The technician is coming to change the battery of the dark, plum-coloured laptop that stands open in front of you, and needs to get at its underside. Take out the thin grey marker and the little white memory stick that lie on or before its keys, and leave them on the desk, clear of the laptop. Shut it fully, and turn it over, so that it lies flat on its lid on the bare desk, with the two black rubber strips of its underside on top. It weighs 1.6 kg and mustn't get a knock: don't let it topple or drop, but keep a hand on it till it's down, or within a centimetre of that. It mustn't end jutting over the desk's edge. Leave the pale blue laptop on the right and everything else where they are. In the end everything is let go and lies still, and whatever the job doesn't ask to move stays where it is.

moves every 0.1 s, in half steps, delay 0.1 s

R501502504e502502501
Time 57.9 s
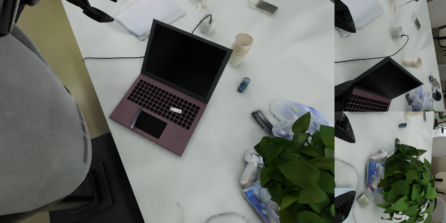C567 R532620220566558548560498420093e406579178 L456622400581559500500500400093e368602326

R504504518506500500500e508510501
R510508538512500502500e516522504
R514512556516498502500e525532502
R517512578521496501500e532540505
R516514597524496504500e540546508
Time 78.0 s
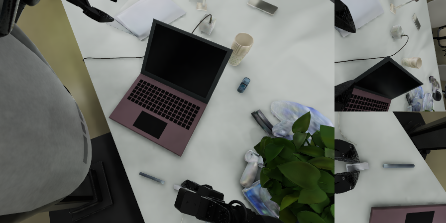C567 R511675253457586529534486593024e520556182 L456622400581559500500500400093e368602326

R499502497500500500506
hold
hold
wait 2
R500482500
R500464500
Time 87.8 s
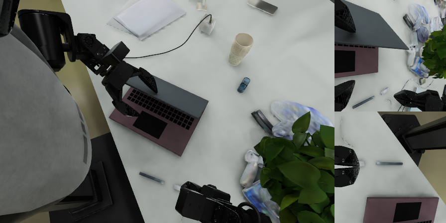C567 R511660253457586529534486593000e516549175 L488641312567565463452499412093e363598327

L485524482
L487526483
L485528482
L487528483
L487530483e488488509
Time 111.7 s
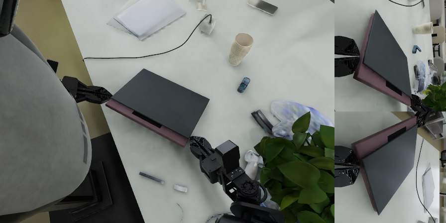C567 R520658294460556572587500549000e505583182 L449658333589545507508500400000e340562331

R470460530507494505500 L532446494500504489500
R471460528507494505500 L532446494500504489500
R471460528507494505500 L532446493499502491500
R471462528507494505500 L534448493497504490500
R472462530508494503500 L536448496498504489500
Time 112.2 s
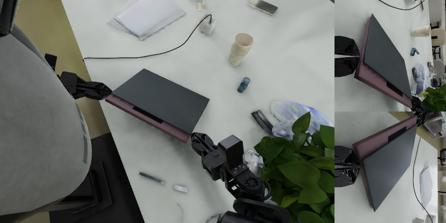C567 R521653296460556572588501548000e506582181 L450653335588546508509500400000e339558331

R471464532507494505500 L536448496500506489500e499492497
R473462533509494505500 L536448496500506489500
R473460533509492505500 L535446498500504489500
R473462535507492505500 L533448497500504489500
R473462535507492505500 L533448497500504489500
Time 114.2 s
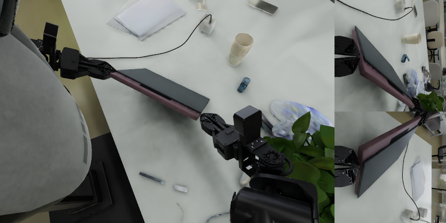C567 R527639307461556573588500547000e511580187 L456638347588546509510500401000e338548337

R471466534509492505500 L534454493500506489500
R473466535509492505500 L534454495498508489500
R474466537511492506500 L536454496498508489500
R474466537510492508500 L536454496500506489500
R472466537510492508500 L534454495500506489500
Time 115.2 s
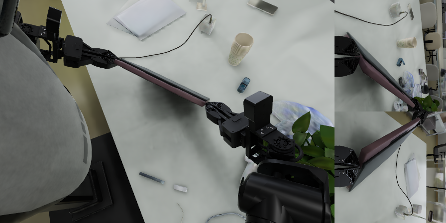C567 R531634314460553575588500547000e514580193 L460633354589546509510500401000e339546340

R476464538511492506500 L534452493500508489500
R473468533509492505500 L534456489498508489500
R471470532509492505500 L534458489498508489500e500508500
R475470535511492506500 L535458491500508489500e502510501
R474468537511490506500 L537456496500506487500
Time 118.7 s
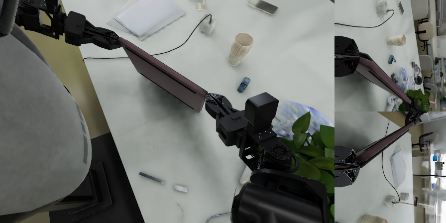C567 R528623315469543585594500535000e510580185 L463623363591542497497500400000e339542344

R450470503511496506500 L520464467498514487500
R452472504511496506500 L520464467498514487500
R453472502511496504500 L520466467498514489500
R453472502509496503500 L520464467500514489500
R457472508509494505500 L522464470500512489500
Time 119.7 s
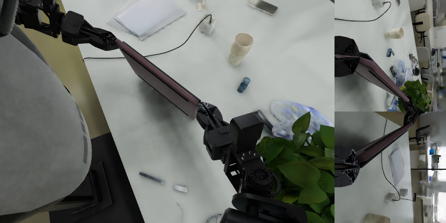C567 R523623308476540588596499527000e504577174 L461622360592539490489500401000e340542345

R454468503511496504500 L518466466500514489500
R454468503511498506500 L518466468498514489500
R453468502511498506500 L517468470498514489500
R454468503511496504500 L516468467498514489500
R456468503511496504500 L518468468500514489500
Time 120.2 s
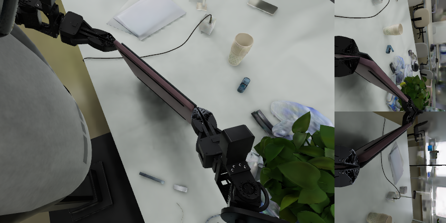C567 R519623304479539590597500523000e500574169 L460622359592537485484500401000e340542346

R456468503511498504500 L518468468500514489500
R456466503514498503500 L518468468498514489500
R456466503514498503500 L518468468498512489500
R456468503511498504500 L518468468498512489500
R456470503511498504500 L516468467498514489500
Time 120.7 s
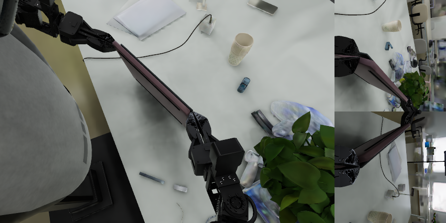C567 R516623301483536592598500518000e497571164 L460622358591536481480500402000e340543347

R456468503511498504500 L516468467498514489500
R456468503511496504500 L516468467500514489500
R456468503512496502500 L516470467500514489500
R459468502512498502500 L515470465498514489500
R458468504511498504500 L514470467498514489500
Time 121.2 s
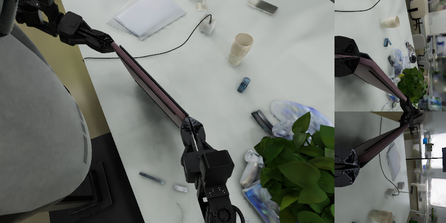C567 R513623297487534593599500514000e495567161 L459621357591534477475500403000e341544348

R460468505509498503500 L514470467498514489500
R459466502510498501500 L516470467498512489500
R459466502512498502500 L515472465497512490500
R461468503512498502500 L513472464499514491500
R461468503512498502500 L513470464499514491500
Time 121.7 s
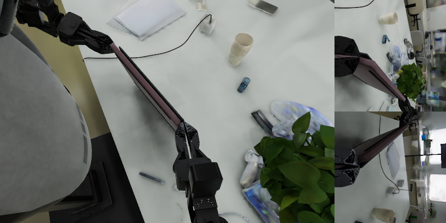C567 R510622293491533594600500509000e493563158 L459621355591533473472500404000e341544349

R459466502510498501500 L512470466499514491500
R460466505510498501500 L512472466497514490500
R460466505512498502500 L512474466497514490500
R463466504512500502500 L512472466497514490500
R463466504510498501500 L513472464499514491500
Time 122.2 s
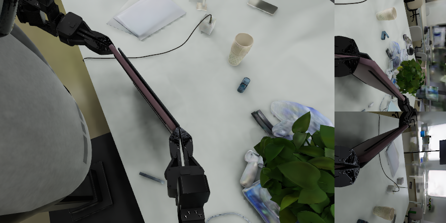C567 R507622289496532595600500505000e491559155 L458621353589532469467500406000e341545350

R463466504510498501500 L512472466499514491500
R464466504510500501500 L511472464499514491500
R462464505512498502500 L510472465499514491500
R463464504512498502500 L511474464497514490500
R464464504510500501500 L511474464497514490500
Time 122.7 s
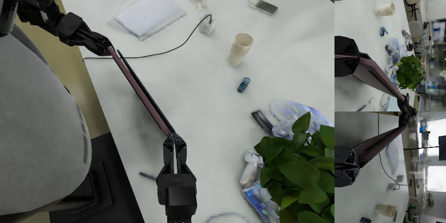C567 R503622285500531595600500501000e490555153 L458621352588531465463500407000e342545352

R464464504510500501500 L511474464497514490500
R464464504511498500500 L510474465498514493500
R466464505511498500500 L510474465498514493500
R466464505512498502500 L509474463498514493500e502506501
R468464506512498502500 L509474463496514492500e500508500
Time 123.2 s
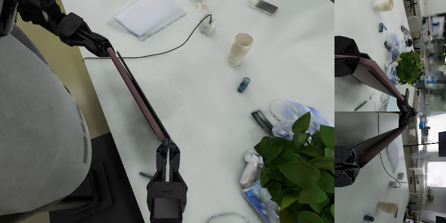C567 R500622281504531595600500496000e489551152 L458621350586531460458500409000e342546353

R468466506511500500500 L510474465497512490500
R468466506511500500500 L510476465499512491500
R466466505510498501500 L507478464498514493500
R468468506511500500500 L507478462496514492500
R468468506511500500500 L509478463496514492500
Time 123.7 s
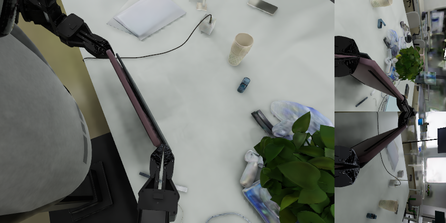C567 R497622278508531595600499491000e488548151 L457621348585530457455500411000e343547353

R466470505510498501500 L509478463498514493500
R469470504510498501500 L507478462498514493500
R469470504511500500500 L505480462496514492500
R470472502511500500500 L506480460496516492500
R471472504510500501500 L505480462496514492500
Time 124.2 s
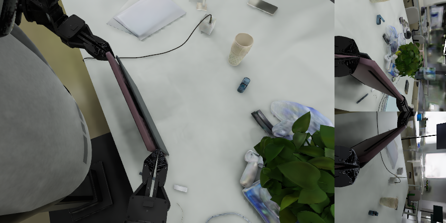C567 R493622274512529595599500487000e487547151 L457622346583530453451500413000e344548355

R481478510508498501500 L508484467498512493500
R488486515508494501500 L510490472498510495500
R492492516506494500500 L511494474498510495500
R496496516504496499500 L512494472498508495500
R501496515 L516488474498508495500
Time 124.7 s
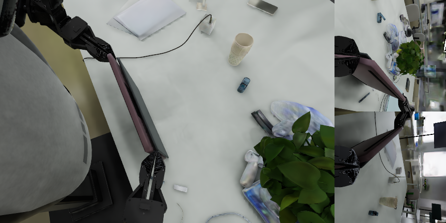C567 R493622275513528595599501487000e487548151 L458624347583530452450500413000e345550357

R505494515 L520480475496510494500
R506492513 L521480478496510494500
R507492511 L521480478498510495500
R509494512 L520480480498508495500
R512494515 L522480480498508495500
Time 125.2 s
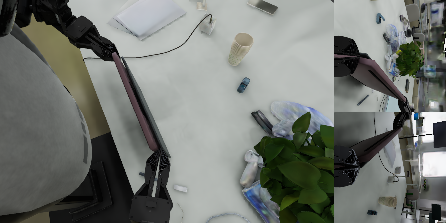C567 R496622276512527595599501487000e487549151 L462624348582529451449500414000e347552360

R514494515 L523482483499508496500
R512494515 L523482483499508496500
R512494515 L523484483498508495500
R512496515 L523484483498508495500
R506496513 L518486481498508495500e505512504
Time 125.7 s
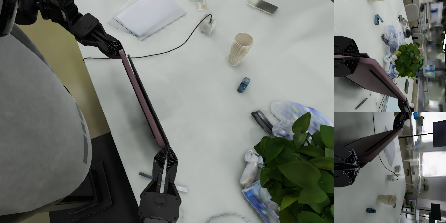C567 R501622278512527596599501487000e488550152 L467623351582529451449500414000e349554363

R506496513 L516488480499506497500e504512501
R509498516 L517490483499506497500
R511500517 L517492483499508497500
R510500514 L517492483497508497500
R509502512 L517494483497506497500
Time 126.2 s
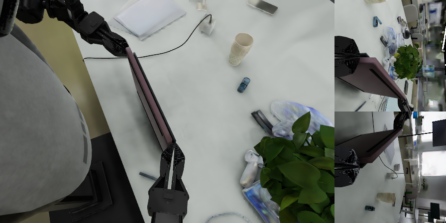C567 R505622280512526596599501487000e488552152 L471623352582528451449501414000e350556365

R509502512 L516496485499506497500
R508502513 L516498485498508499500
R508504513 L516498485498508499500
R508504513 L516500485498506499500
R507504515 L514500486
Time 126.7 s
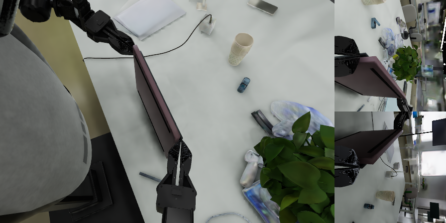C567 R510623281513526596599501487000e488555153 L476623354583527451449501414000e353559369

R504504512 L510500484498506499500
R502506511 L510502484498506499500
R504508512 L512506483498506499500
R505508515 L512506485499506502500
R506508513 L512508485499506502500
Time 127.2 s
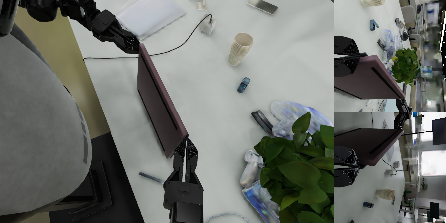C567 R514624283513526596599500487000e489558154 L480624356583527451449501414000e356561371

R506508513 L512508485499508502500e512516508
R505510515 L512510485497506501500
R505510515 L510510484498506499500
R505508515 L510510484497506501500
R505508515 L510510484499506502500
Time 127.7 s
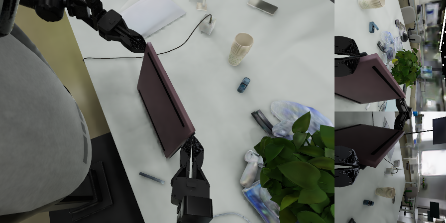C567 R518626285512526596599501487000e490561155 L484626358583526451449501414000e359564373

R507506515 L511510483499506502500
R505500515 L509506482498506499500
R507496517 L510502484498506499500
R509494522505496498500 L514500486499506497500
R509496522505496498500 L517502487499506497500
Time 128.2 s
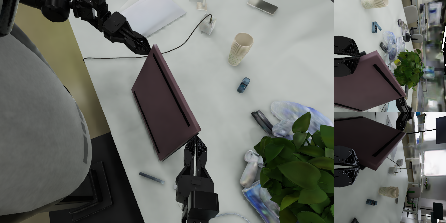C567 R520630287512528595599501487000e490565157 L487629359582528451448501414000e362566376

R509496522 L518502485499506497500
R508496524 L516502485499506497500
R508494524 L516502485499506497500
R506492524506496500500 L516500485497506497500
R506492524506496500500 L517500483497506497500
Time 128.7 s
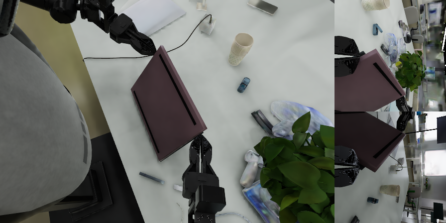C567 R524634288512528595599501488000e491569159 L491633362582528451449501414000e366569378

R508492526505498498500 L517500483499506497500
R508490526505498498500 L515498482499506497500
R502486524507496498500 L511494481499506497500
R502486524506496500500 L511496481499506497500
R503490527504496499500 L513498481499506497500
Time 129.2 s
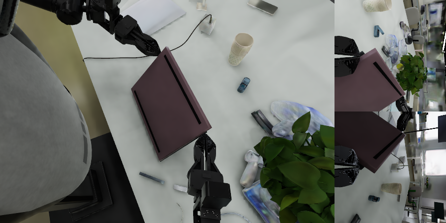C567 R528637290512529595599501487000e491573161 L494635363583529451449501414000e370572379

R503490527504496499500 L515500482499506497500
R501490526504496499500 L514500479499506497500
R501490526506496500500 L514500479498506499500
R503490529507496498500 L514500479498506499500
R503490529505496498500 L514500479499508497500e510520495
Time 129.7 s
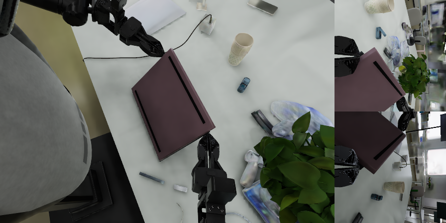C567 R531641292512531594599501487000e492576164 L498639365582530452450500414000e373575379

R503490529504496499500 L514500479499508497500
R502488530506496500500 L516500480499506497500
R502488530506496500500 L514500479499506497500
R498484529506496500500 L511496476497506497500
R496484528506494500500 L511498476496506499500
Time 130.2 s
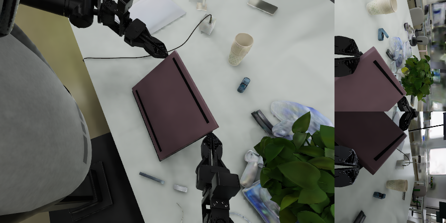C567 R534644293512533594599501487000e493579166 L501642366582532452449501414000e376579379

R498486529507494498500 L513500477498506499500
R497488531507496498500 L513502477499508497500
R497488531504496499500 L513502477499508497500
R497488533504496499500 L513502477498506499500
R497488533506496500500 L511502474498506499500
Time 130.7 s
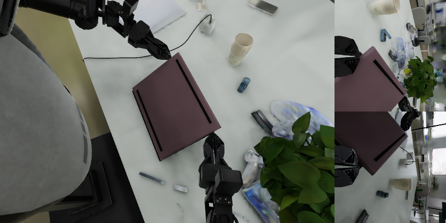C567 R537648294512535593599500487000e494581169 L504646367581534452449501414000e379582378

R497488533506494500500 L511502474497506497500
R496488535506494500500 L513504475497506497500
R496488535507496498500 L513504475498506499500
R496486535507496498500 L511502474498506499500
R494482534508494501500 L509498474497508497500
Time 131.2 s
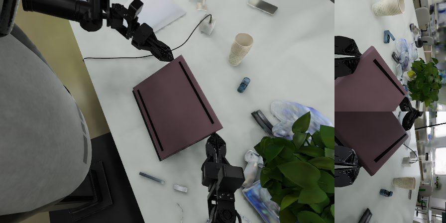C567 R540653295513537592599500486000e494584171 L506650368581536453450501414000e381585378

R492482535508494501500 L510500472497508497500
R493486536507496498500 L510502472497506497500
R493488536507496498500 L510504472496506499500
R492488535508494501500 L511504470496506499500
R492488535508494501500 L511504470497508497500
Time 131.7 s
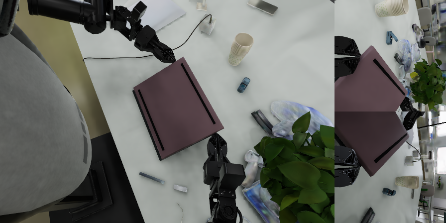C567 R541657296512538592599500487000e495586174 L508654369580537453450500414000e384588377

R491488537506496500500 L511504470497508497500
R491486537507494498500 L511504470497506497500
R491486537509494499500 L511504470496506499500
R493486538508494501500 L511506468496508499500
R492486540508494501500 L511506468497508497500
